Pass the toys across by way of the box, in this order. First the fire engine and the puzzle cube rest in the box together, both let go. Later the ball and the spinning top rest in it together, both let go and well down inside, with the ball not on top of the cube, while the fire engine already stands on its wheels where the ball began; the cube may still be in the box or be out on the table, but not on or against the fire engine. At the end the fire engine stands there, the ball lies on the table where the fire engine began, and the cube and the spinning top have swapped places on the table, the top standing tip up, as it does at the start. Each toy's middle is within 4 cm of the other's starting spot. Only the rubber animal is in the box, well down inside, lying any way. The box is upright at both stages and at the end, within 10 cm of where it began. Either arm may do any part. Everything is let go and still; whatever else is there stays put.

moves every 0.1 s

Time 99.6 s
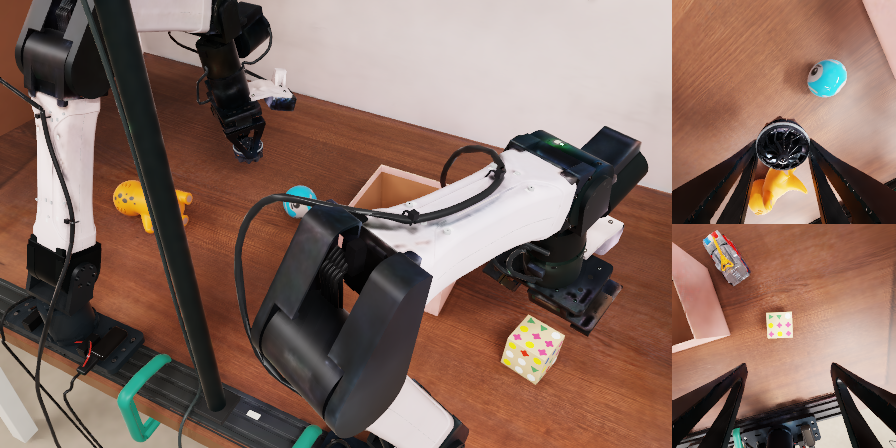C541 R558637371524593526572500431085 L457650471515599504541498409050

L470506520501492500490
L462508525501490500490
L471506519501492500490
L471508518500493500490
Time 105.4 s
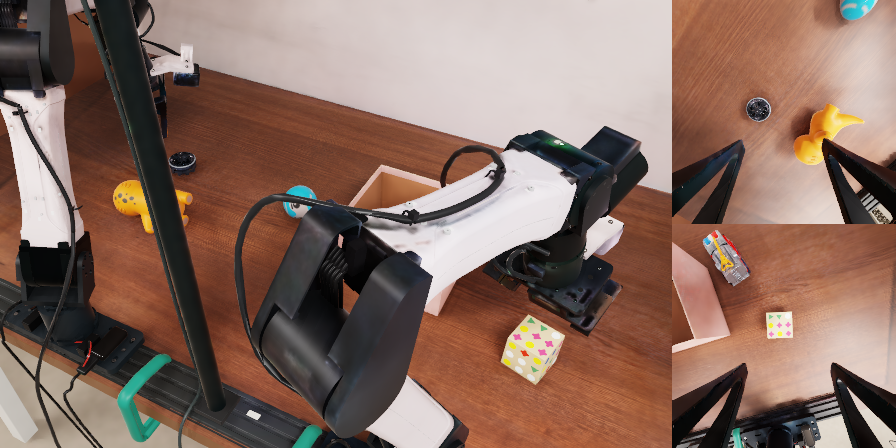C541 R558637371524593526572500431085 L420644479525597503521497402081

L506484467508521494500
L505485464508523494500
L505486469507520495500
L505489471507519494500
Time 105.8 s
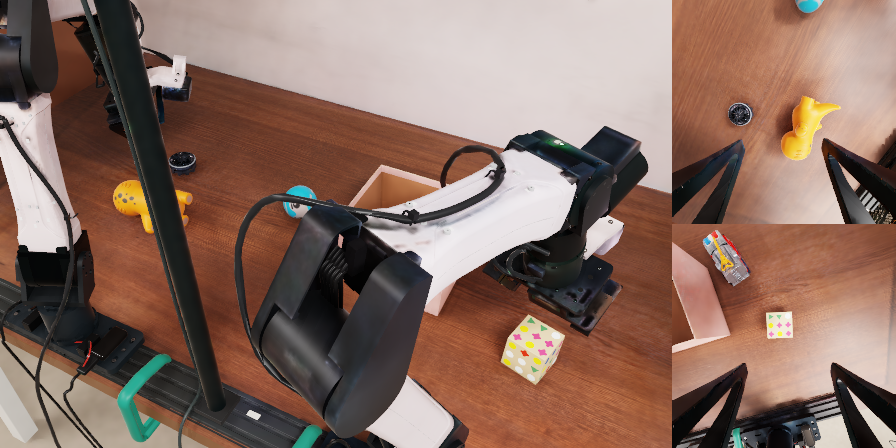C541 R558637371524593526572500431085 L420643469528596501504500400081

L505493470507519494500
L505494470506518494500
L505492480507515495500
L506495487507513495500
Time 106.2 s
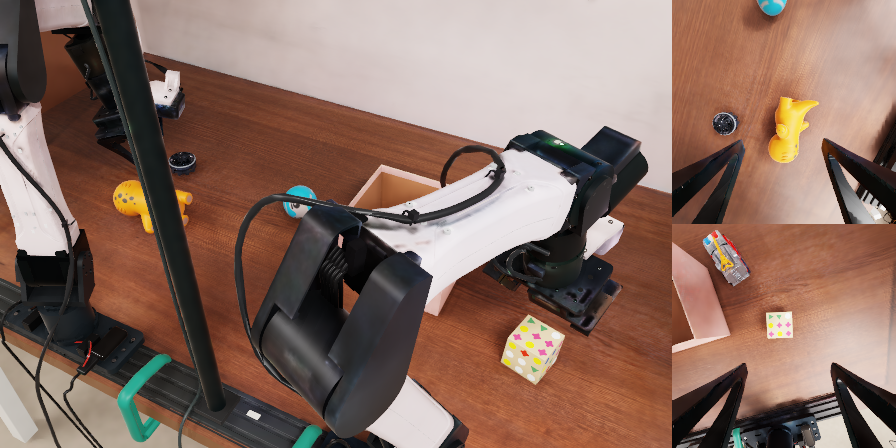C541 R558637371524593526572500431085 L420644460531595499490502401081

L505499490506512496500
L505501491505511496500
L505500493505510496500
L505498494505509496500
